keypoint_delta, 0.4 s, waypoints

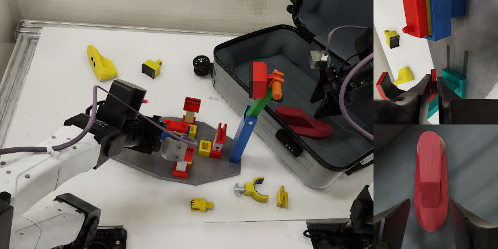R 422 598 607, -64 77 4, 6 0 100, 54. L -31 611 495, 42 67 61, -12 71 -70, 8. Camera 710, 10 76 64, 99 -13 0

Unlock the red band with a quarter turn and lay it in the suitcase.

R500500500500499506500500496 L499499499499514485502483515
